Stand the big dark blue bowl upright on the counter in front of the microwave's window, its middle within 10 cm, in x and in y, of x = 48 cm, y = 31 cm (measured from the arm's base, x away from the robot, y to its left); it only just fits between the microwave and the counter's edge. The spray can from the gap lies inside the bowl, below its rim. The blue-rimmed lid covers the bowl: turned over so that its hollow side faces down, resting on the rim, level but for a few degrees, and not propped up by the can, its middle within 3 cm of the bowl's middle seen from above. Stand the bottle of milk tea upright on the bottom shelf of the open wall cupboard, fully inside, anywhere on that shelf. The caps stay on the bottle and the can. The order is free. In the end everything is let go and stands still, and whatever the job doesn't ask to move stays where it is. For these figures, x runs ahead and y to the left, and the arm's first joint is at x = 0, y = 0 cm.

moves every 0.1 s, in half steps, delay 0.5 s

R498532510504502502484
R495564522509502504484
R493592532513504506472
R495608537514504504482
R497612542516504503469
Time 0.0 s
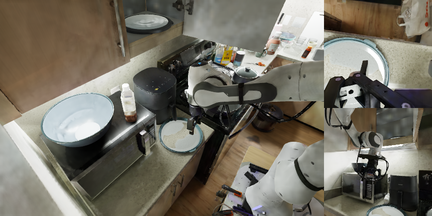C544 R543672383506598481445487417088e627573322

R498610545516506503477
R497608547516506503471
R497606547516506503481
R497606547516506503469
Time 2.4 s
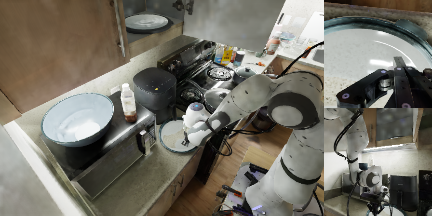C544 R539730398497600502440500420000e599581343

hold
hold
R502500495
R503502488
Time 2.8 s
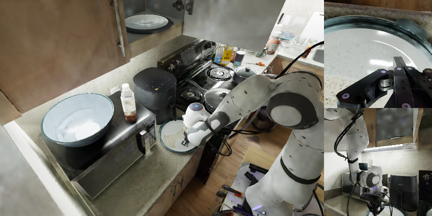C544 R539730399497600502440500420000e598581343

R505504485
R506504481
R511504476
R511502476
R511500474
R512498473
R510494472
R511492470
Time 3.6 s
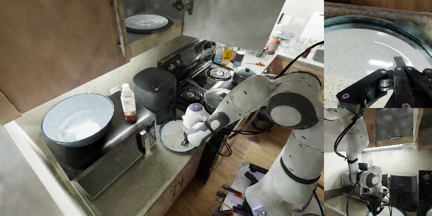C544 R539731397497600502441500420000e598581343

R514494464
R514494463
R515494461
R516494459
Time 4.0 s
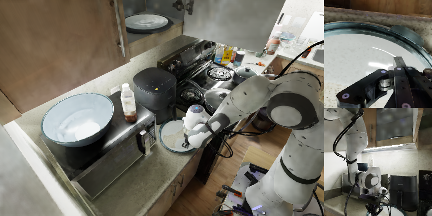C544 R540732396497600502441500419000e598581343

R518494460
R519494458
R519494458
R518496460
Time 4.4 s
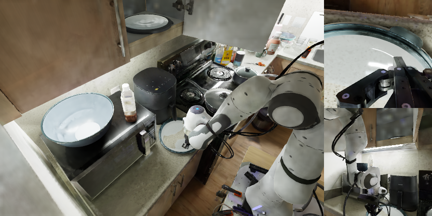C544 R540732394496600502441499420000e599580342

R520496461
R520496459
R520496461
R520496459
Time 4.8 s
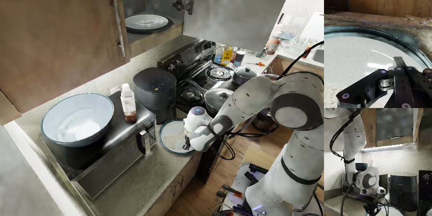C544 R540731392496600502440499420000e600580341

R500500500500500500500
R500500500
hold
hold
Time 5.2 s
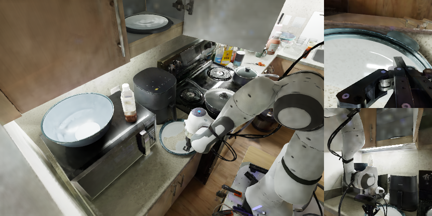C544 R541731389496600502440499420000e600579340

hold
hold
R502486501499484497514
R501470503500468496510
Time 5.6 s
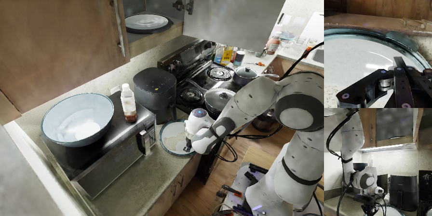C544 R541731389496600502440499420000e601579340

R497466497500452496517
R495464487499444493508
R492468474499438493517
R489474467499436493509
R488478462501434494517
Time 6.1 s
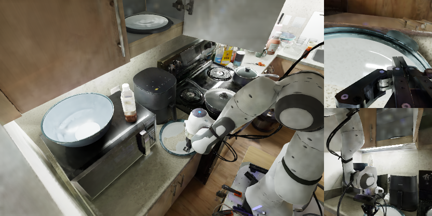C544 R540731389496600502445499417012e601579340

R488482462501432494510
R493492466501442494511
R495500472500454496500
R499512482500470496500
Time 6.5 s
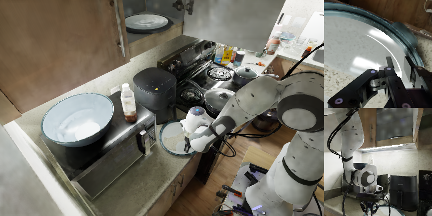C544 R538728388497600500470499405030e601579339

R505522489500482496500
R507520494500490496500
R503514497502492496500
R500506500503494499500
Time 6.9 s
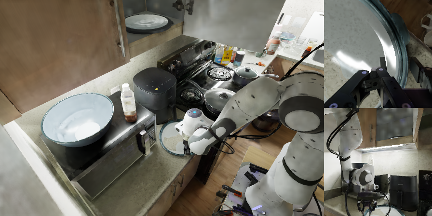C544 R535728383497600500498500400044e601579338

hold
hold
hold
hold
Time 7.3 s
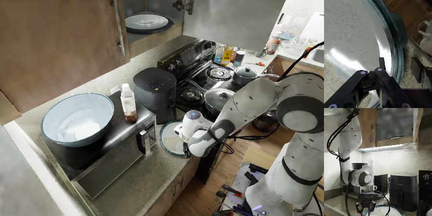C544 R536731382499600499504499400044e600579339

hold
hold
R501500498500500500460
R501500498500502500460
